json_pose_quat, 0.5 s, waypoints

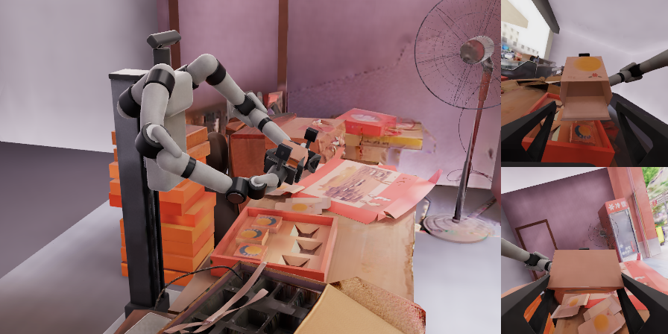R 479 -82 272, 16 92 35, 95 -5 -31, 79. L 468 26 225, 3 -95 30, -96 6 28, 88. Camera 906 -1661 824, -32 88 -34, 94 34 0
{"right": {"position": [0.479, -0.082, 0.272], "rotation": [0.624, -0.493, -0.290, -0.532], "gripper": 0.079}, "left": {"position": [0.468, 0.026, 0.225], "rotation": [0.641, 0.481, -0.344, 0.489], "gripper": 0.088}}

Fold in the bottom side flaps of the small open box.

{"right": {"position": [0.479, -0.083, 0.272], "gripper": 0.076}, "left": {"position": [0.468, 0.020, 0.226], "rotation": [0.644, 0.488, -0.333, 0.485], "gripper": 0.090}}
